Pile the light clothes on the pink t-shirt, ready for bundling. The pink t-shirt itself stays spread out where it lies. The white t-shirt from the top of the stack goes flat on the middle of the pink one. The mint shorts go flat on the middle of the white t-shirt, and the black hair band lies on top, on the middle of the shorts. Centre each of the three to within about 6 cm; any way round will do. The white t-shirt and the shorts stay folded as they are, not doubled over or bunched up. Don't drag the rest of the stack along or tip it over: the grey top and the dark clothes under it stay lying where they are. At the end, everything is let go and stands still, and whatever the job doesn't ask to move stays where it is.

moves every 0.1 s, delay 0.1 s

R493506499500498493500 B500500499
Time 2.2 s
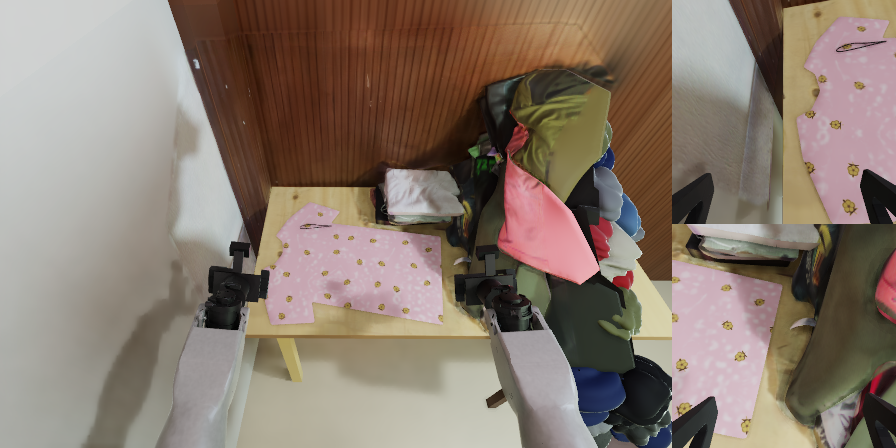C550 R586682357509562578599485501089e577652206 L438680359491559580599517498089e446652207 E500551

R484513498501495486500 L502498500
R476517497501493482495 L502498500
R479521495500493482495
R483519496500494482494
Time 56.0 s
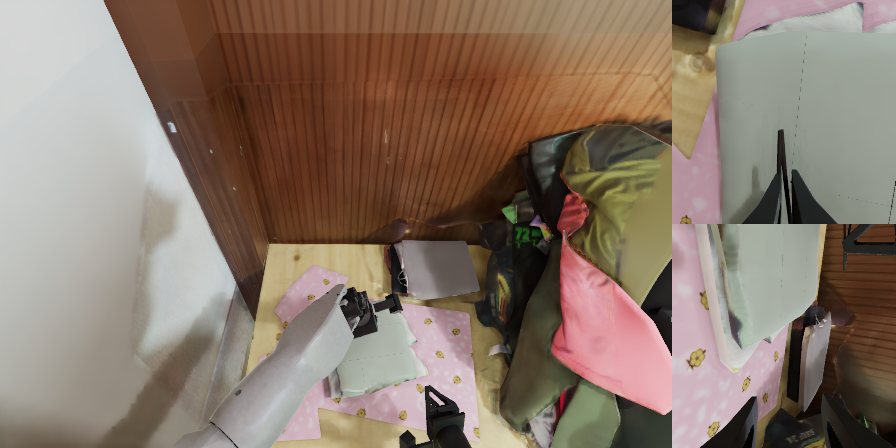C551 R551718299481542589491409541039e627637186 L520721344529593524523517404006e445654240 E500551

L511505479500505501495e506505485
L511504482500503500495
L511507488497503500495
L508510493495503501495
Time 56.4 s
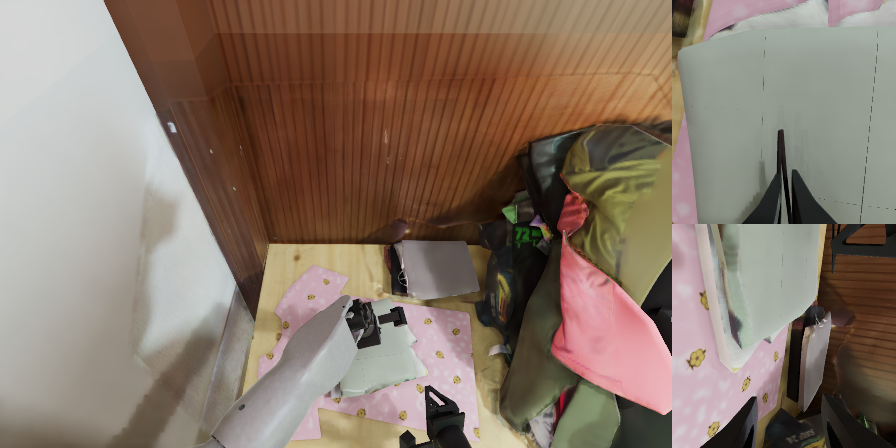C551 R551718299481542589491409541039e627637186 L522723337528593522518518403006e445655237 E500551

L506508499496503501495
L503505501
L501505501498501501495e509501501
L502507499e510501500
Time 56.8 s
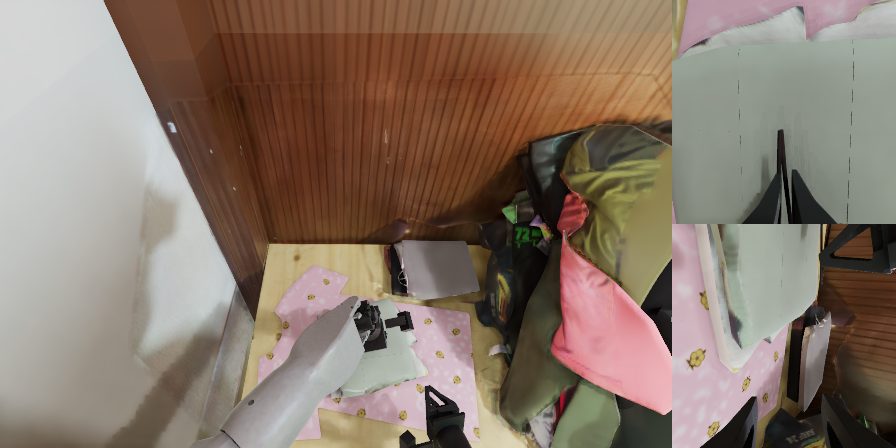C551 R551718299481542589491409541039e627637186 L525725336528595517513514402006e448655239 E500551

L504508498497501501495
L504508497497502500495
L503509497496502501495
L502504500
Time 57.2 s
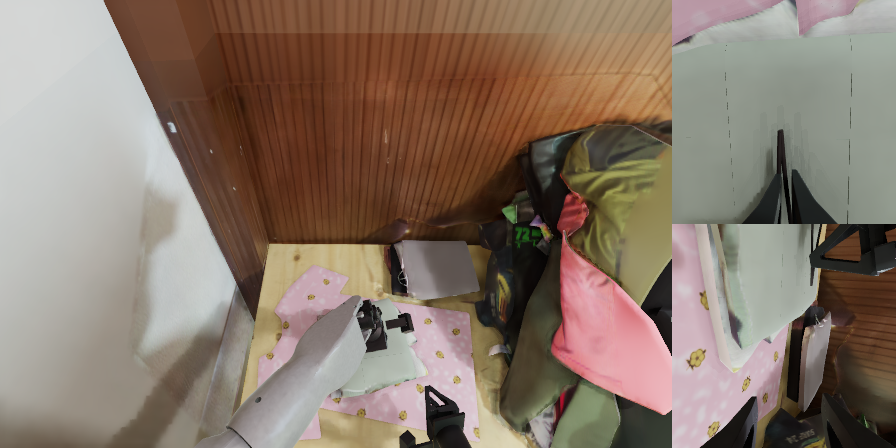C551 R551718299481542589491409541039e627637186 L525728335526596513511511401006e450655240 E500551

hold
hold
hold
hold
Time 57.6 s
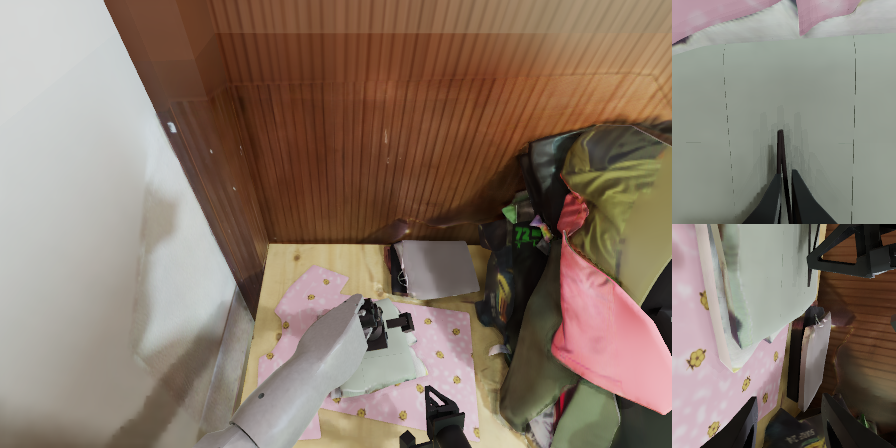C551 R551718299481542589491409541039e627637186 L526729336526596512511510401006e451654241 E500551

L499500499500500500522
L499500500500500500522
L499501500500500500518
hold
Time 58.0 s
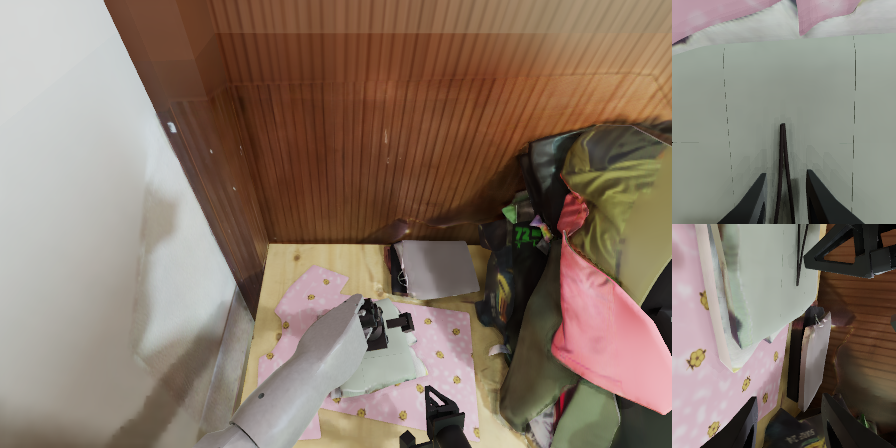C551 R551718299481542589491409541039e627637186 L526729336526596512511510401025e451654241 E500551

hold
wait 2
L499483500505497497500
L497466499510495494500
L493456494513493492500
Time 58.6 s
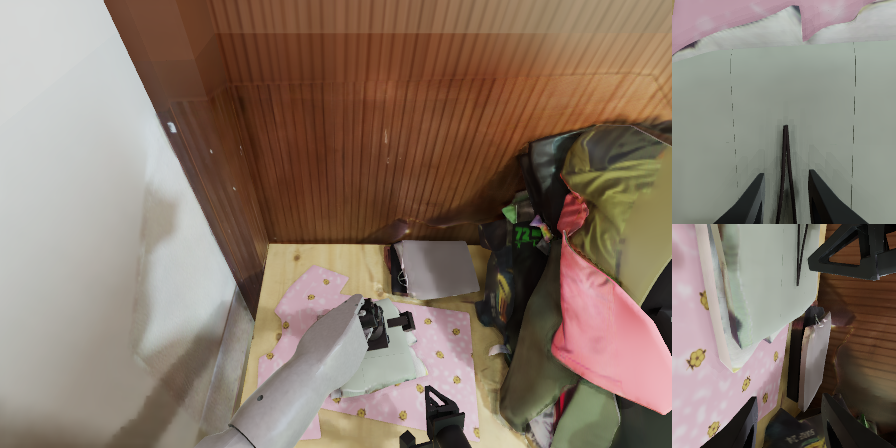C551 R551718299481542589491409541039e627637186 L527724336528594517513514402026e450655239 E500551

L482460490512492494500
L486478490507495497500
L494496492e498502486
L498503498e504501497
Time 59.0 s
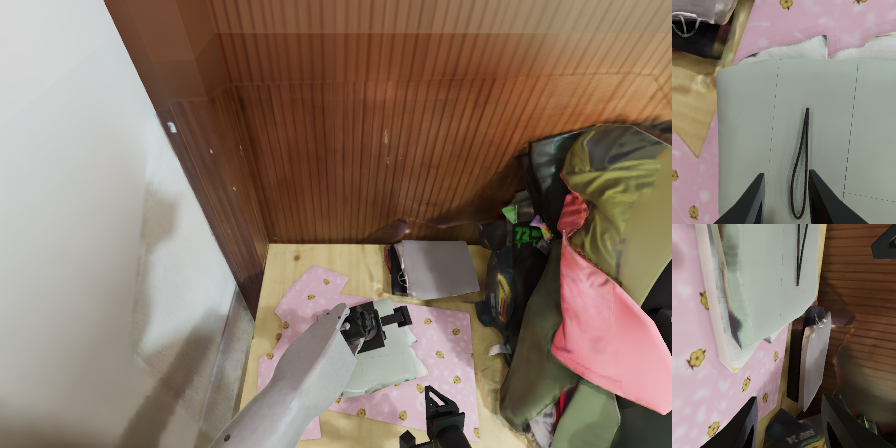C551 R551718299481542589491409541039e627637186 L522711335533589533523526406026e443657227 E500551

L502500499
L503499500
hold
hold
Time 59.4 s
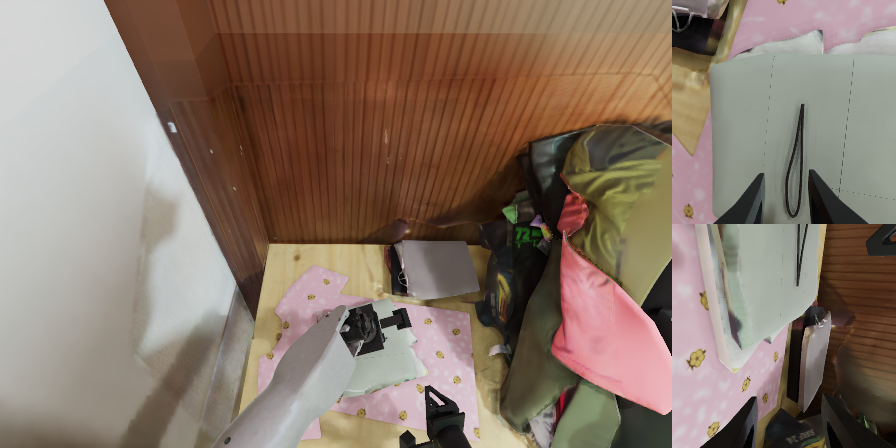C551 R551718299481542589491409541039e627637186 L522711334533589532523525406026e444657226 E500551

hold
hold
hold
hold
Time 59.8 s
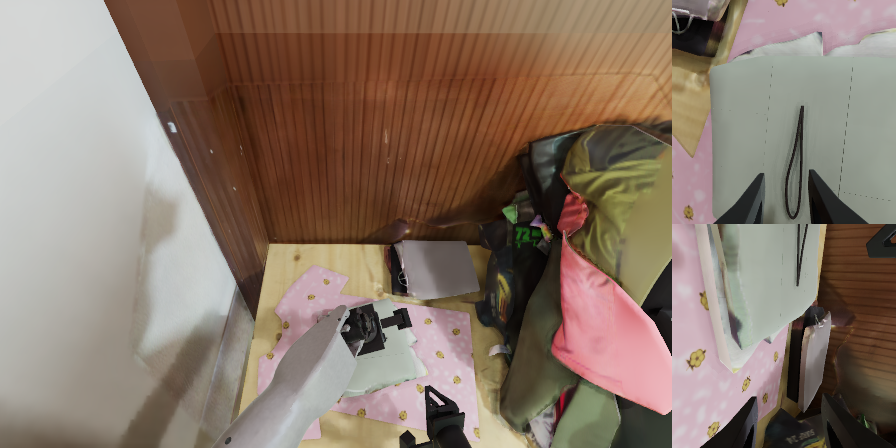C551 R551718299481542589491409541039e627637186 L523711334533589532523525406026e444657226 E500551

hold
hold
hold
hold
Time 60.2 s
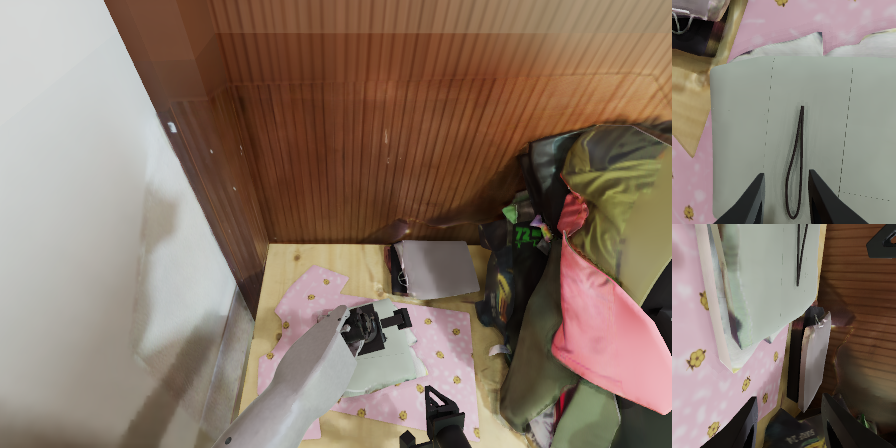C551 R551718299481542589491409541039e627637186 L523711334533589532523525406026e444657226 E500551

hold
hold
hold
hold
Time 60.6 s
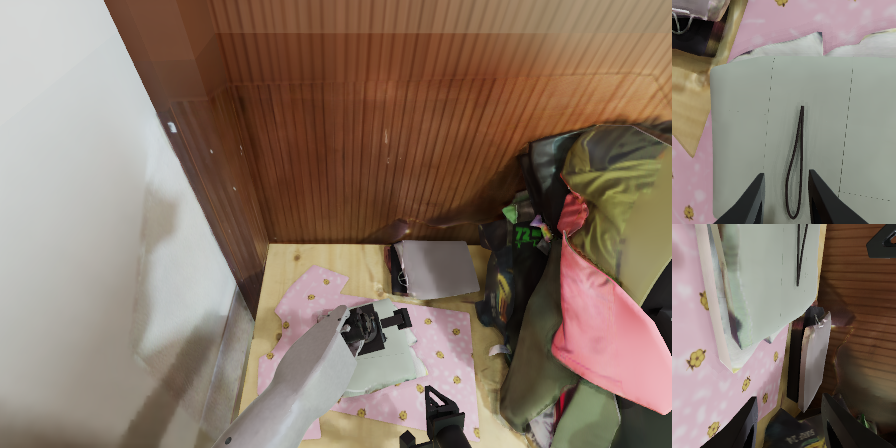C551 R551718299481542589491409541039e627637186 L523711334533589532523525406026e444657226 E500551

hold
hold
